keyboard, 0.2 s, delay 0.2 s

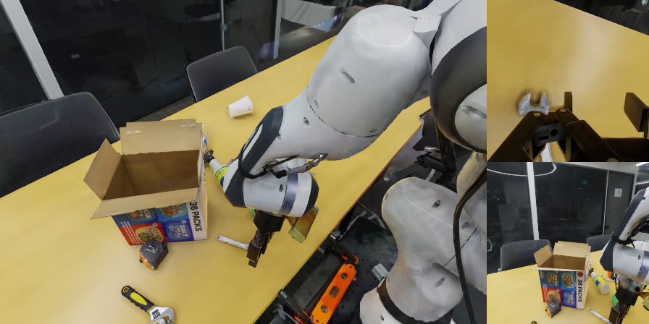R 38 709 397, -20 94 -27, -44 -33 -84, 58. Camera 780, 0 67 74, 100 0 0

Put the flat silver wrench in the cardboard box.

> a10 r13 w13 i5 q2 j1
